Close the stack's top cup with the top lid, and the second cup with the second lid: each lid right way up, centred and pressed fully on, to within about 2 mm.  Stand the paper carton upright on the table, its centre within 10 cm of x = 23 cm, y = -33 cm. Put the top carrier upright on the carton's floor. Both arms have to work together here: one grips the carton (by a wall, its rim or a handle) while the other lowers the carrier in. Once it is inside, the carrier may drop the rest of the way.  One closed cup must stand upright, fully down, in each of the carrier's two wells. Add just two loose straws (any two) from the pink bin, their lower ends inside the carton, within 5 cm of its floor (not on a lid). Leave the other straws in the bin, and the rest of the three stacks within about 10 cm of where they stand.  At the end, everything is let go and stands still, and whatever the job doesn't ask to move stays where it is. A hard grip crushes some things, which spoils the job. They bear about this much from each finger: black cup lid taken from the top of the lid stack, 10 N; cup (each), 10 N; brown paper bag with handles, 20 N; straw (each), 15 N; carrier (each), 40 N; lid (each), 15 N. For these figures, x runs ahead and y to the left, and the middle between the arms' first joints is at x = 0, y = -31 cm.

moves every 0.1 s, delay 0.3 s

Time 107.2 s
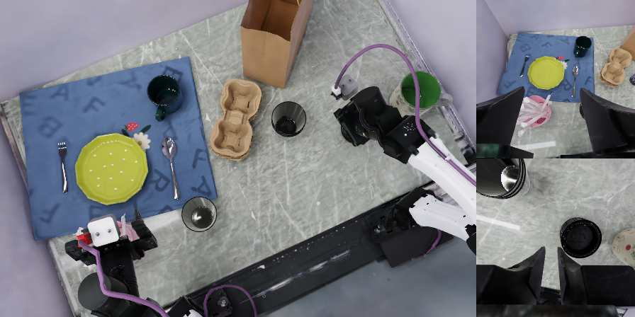C577 R563790335465584542577500564021 L435735274470531590595501532088

R528515516498500499500
R519512511
R514510510
R511507509501497501500
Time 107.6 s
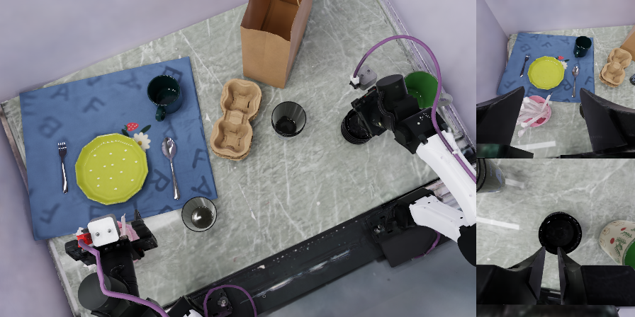C577 R575792341469585542581500559021 L435735274470531590595501532088

R511508510501498502500
R511508510500500501500
R508507508
R507506507
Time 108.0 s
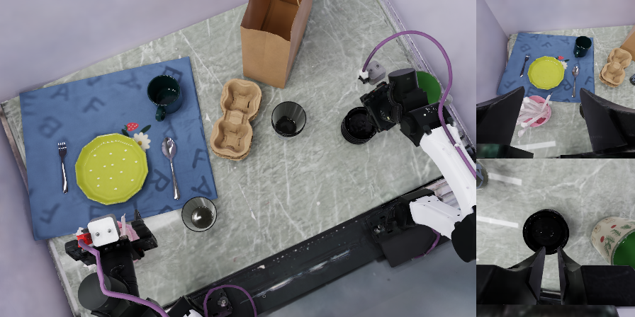C577 R580795344470586541581501558021 L435735274470531590595501532088

R506504507
R506504507501499501500
R506504507
R504504506
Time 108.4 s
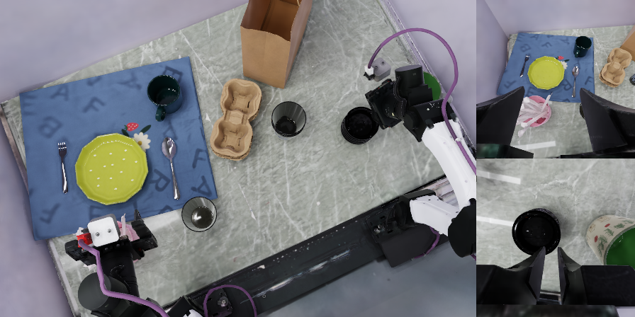C577 R584797346471587540582501557021 L435735274470531590595501532088

R502502505
R500500504502499502500
R499500503502499502500
R499500502
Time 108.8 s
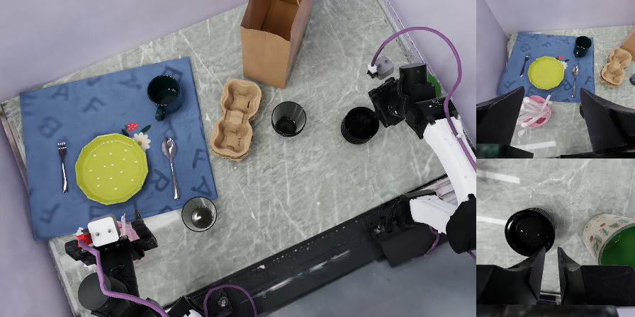C577 R586798347472587540583501556021 L435735274470531590595501532088

R499500502
hold
hold
hold
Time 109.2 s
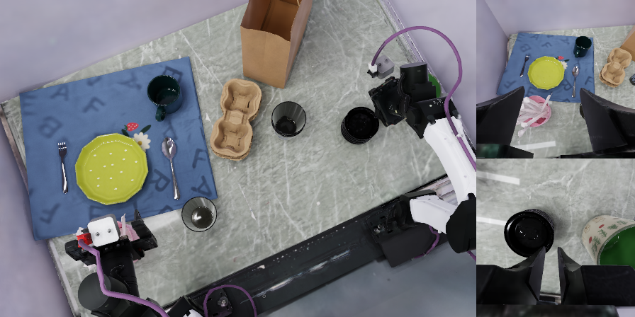C577 R586798348471587540583501556021 L435735274470531590595501532088

hold
R499508501500499500506
R498515502500499500506
R497520503
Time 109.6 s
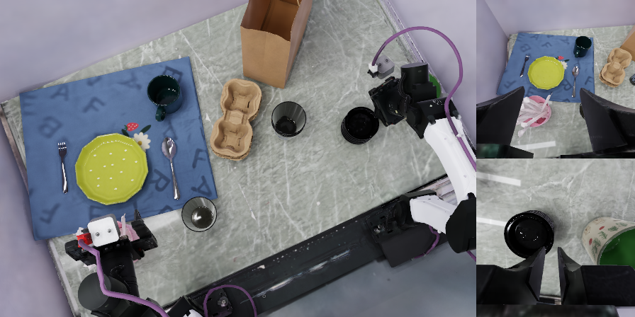C577 R585798348470586541582502557021 L435735274470531590595501532088

R497519504
R497516505
R498512505
R498511504
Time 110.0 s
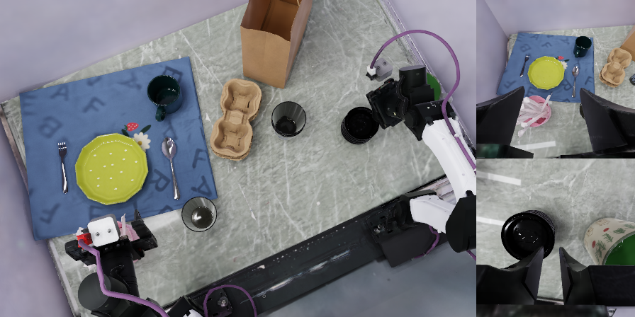C577 R585802348470587540582502558027 L435735274470531590595501532088

R499511503
R499511502
R499512502
R499508502
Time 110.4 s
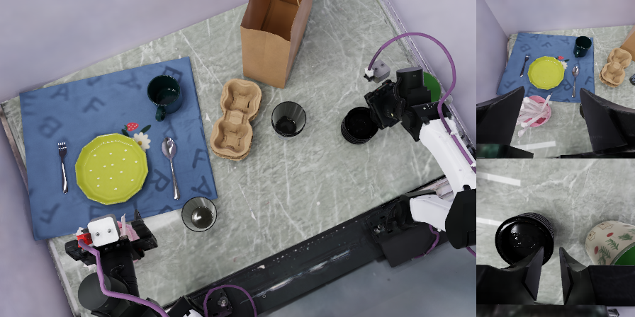C577 R585806349470586541582502558027 L435735274470531590595501532088

R499506502
R499503501
R499502501
R499503500
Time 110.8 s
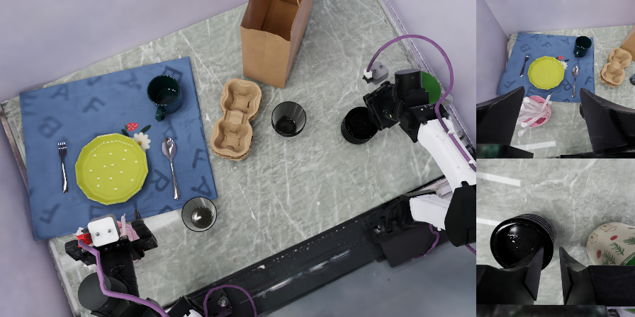C577 R585808349470586541582502558027 L435735274470531590595501532088

R499503499
R500503499
hold
hold
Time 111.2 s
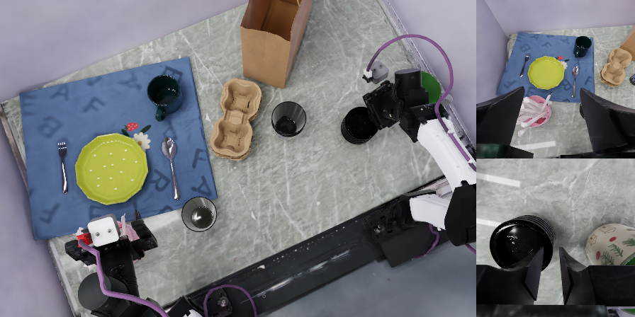C577 R585809349470586541582501558027 L435735274470531590595501532088

hold
hold
hold
hold
hold
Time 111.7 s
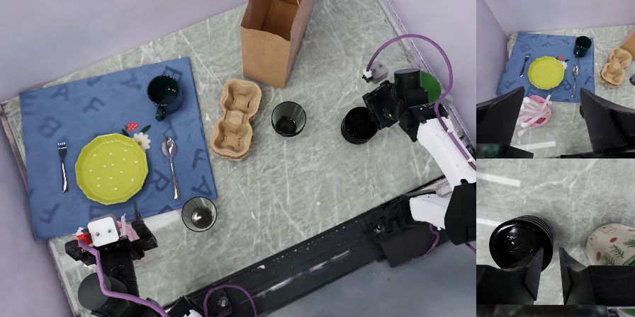C577 R585809349470586541582501558027 L435735274470531590595501532088

hold
R500499499500500500481 L500500500500500500495
R500499499500500500481 L500500500500500500495
R500499499500500500486
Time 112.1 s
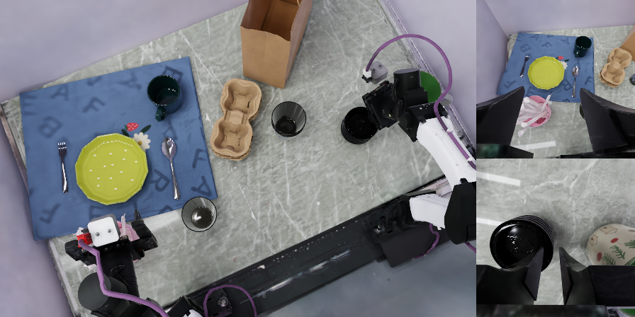C577 R585809349470586541582502558027 L435735274470531590595501532088

hold
hold
hold
hold
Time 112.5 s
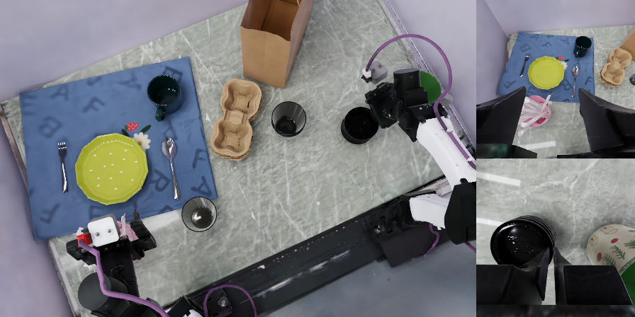C577 R585809349470586541582502558009 L435735274470531590595501532083

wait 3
R500486499 L508504504502504499500
R500471499 L516507509504508499500
R500457499 L523511513505511498500
R499458502 L518511513504510498500
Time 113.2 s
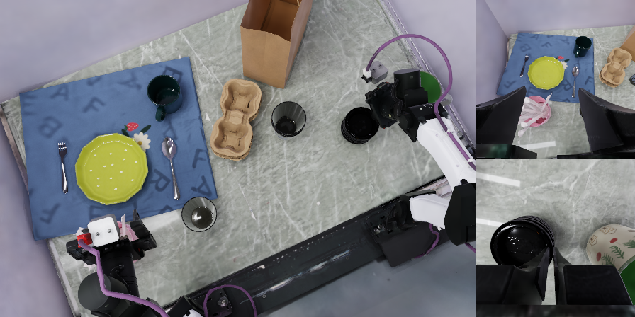C577 R585809349469586541582501558008 L435735274470531590595501532083

R489458499498500506500 L520511516506511498500
R480462492493500511500 L523512519507513498500
R478467492491500512500 L523513518507512498500
R469474490489499517500 L527511520508514498500
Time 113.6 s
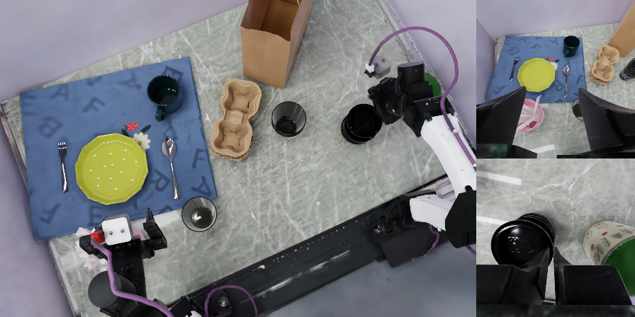C577 R585800349470587540581502558008 L442738277479528594598499522083

R464484487485499519500 L529510522510515499500
R469490488487499517500 L523508518508512499500
R466489490487499519500 L525509519509513499500
R463486491487500521500 L526508520510513499500
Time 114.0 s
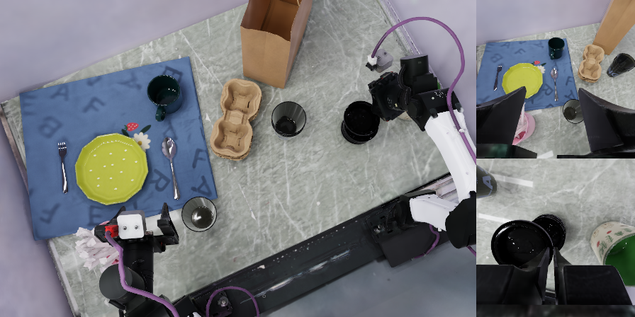C577 R580791348463586536581511558008 L449742281491525597599496510083

R468486495490500518500 L522508517509511499500
R464486494489499519500 L526510518509513498500
R461486493488499521500 L526507520510513498500
R467486496491499518500 L523506517509511499500
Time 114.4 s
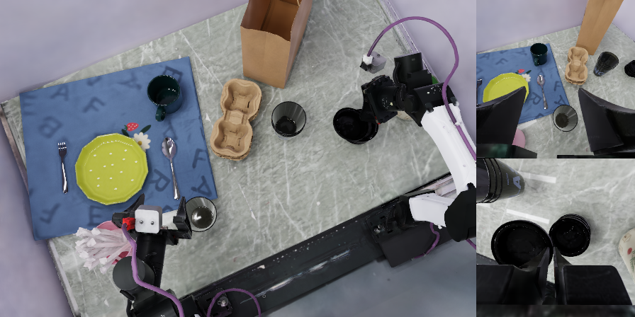C577 R572791343449583522577533554008 L459747287509518598600494493083

R463485496490499521500 L526508518509513498500
R461484497489500522500 L527508521510514498500
R466486499492499520500 L522508518508511498500
R464488496489499521500 L526512519508513498500
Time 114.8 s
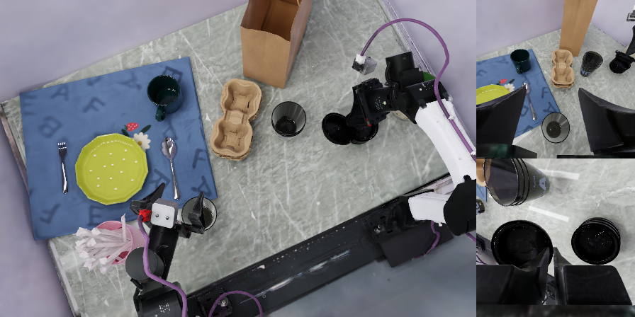C577 R564791339438578511572550549008 L467750291522511597597492478083

R462489494488499522500 L528509519510514498500
R468490495490499519500 L524507515510512499500
R464489493489499521500 L527510517510513498500
R462487494488499523500 L529508518511514498500
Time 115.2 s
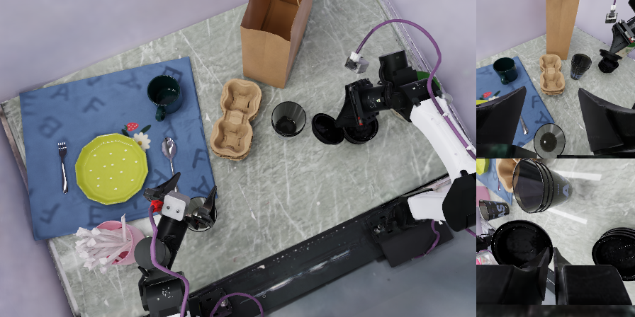C577 R556789338427568504563565543008 L475754296535505593593492465083

R468488496490499520500 L524505514510512498500
R466487495489498521500 L527505514511513498500
R464485496488499523500 L528505515512514497500
R469486496491498520500 L525503511511512498500
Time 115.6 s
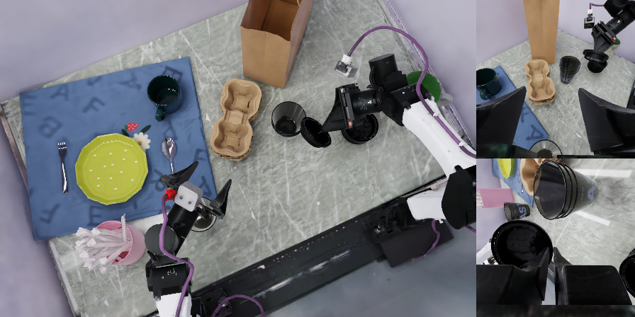C577 R547789334418557497553578534008 L484759302549500587587491451083

R467485495490498521500 L528507513511513498500
R465481497490498523500 L529506512512513498500
R470482498492498521500 L525501509512511498500
R470482497491498521500 L525507511509510498500
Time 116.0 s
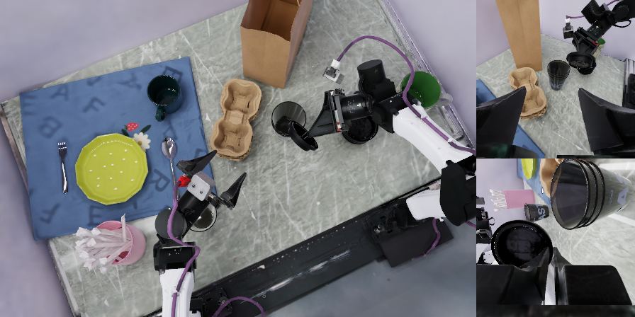C577 R539789332410544491541588523008 L493764308560495580579492439083

R472479499493498521500 L522503510510508498500
R472479497494498521500 L523504512509507498500
R479480498497498517500 L516501509507505498500
R483479500499498515500 L511494509508502499500
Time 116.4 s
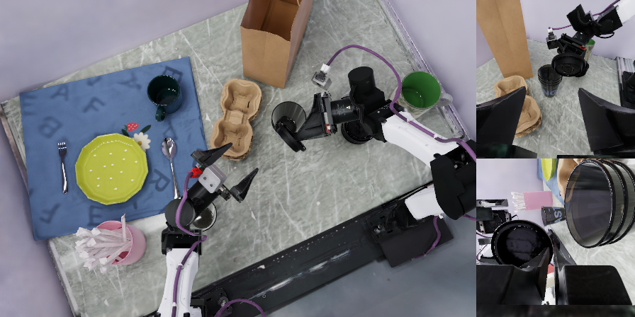C577 R531789329405529488527596511008 L501768312569489571571495430083

R486478501500499514500 L508491509508500499500
R487482499500498513500 L509495510506499499500
R489488497499498511500 L507501510503499499500
R490489498500499510500 L504501510503497499500
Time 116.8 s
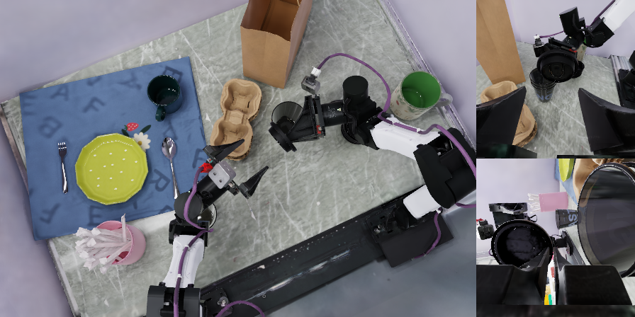C577 R525787328402516486516599502008 L507771314574486566566496425083

R492488499501499510500 L502499511503496499500
R492489499501500509500 L503499511503496499500
R492490500501500509500 L503499511503496499500
R493491501502500507500 L501499510503496500500
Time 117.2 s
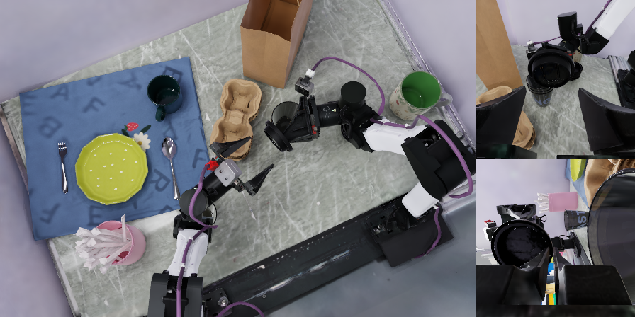C577 R521786327402508484508600498008 L510772315576485564564497423083

R495491502503501506500 L499499508503496500500
R497492503503502505500 L497497507503496500500
R498492504504502504500 L496497506503496500500
R499494504504502504500 L496497506502496500500
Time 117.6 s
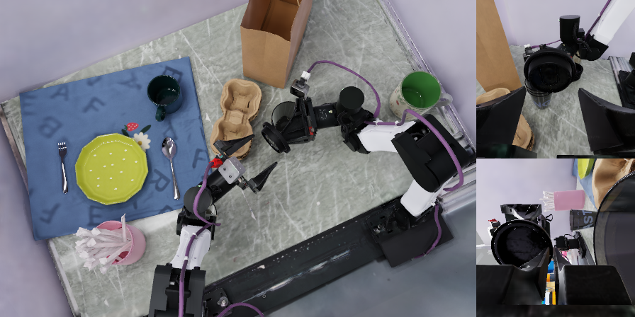C577 R519786326402503483504600495008 L512773317576485564564497423083

R499496504503501503500 L497497505502497500500
R499497503503501503500 L497497506502497500500
R499499503 L497498505502497500500
R500499502 L497499504
